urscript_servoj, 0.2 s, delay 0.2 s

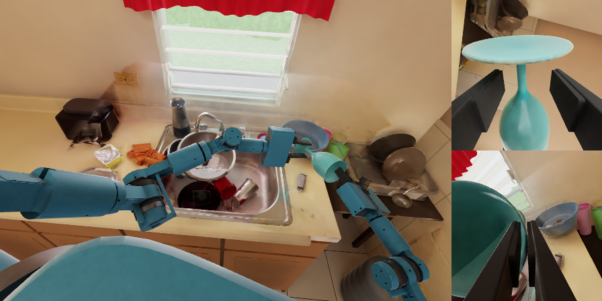R joints 114 -86 56 84 18 -11 -152, 627 -175 222, 83 56 -1, 48 -72 -49, 6. L joints -126 -100 128 -61 -73 28 -46, 695 -50 219, 47 -87 -17, 31 -2 95, 45. Torso joints 419. Base. Head 22 45. Camera 57 24 765, 67 25 -70, 38 -93 3
servoj([1.9847, -1.4976, 0.9792, 1.4576, 0.3111, -0.2006, -2.6483]) # right
rq_move(235) # right
servoj([-2.1928, -1.7380, 2.2399, -1.0651, -1.2723, 0.4806, -0.8037]) # left
rq_move(97) # left
set_torso([0.419])
set_base([0.000, 0.000, 0.0000])
set_head([0.3838, 0.7850])

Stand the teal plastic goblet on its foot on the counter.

servoj([1.9897, -1.4854, 0.9606, 1.4740, 0.2107, -0.2557, -2.5305]) # right
rq_move(255) # right
servoj([-2.0978, -1.5432, 2.3136, -1.4367, -1.0497, 0.5202, -1.1820]) # left
rq_move(96) # left
set_base([0.000, 0.000, 0.0015])
set_head([0.3819, 0.7844])
